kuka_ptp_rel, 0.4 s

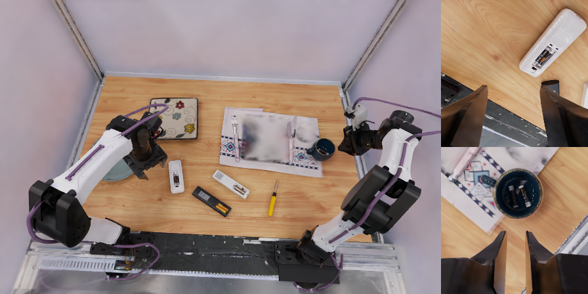R joints -33 99 83 -58 -38 -63, 343 -439 148, 51 39 -77, 59 -81 -2, 16. L joints -21 83 69 -72 -9 -66, 224 213 136, 11 12 -99, 71 -70 0, 58. Camera -106 -17 937, 47 1 -88, 4 -100 1

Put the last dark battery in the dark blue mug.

END
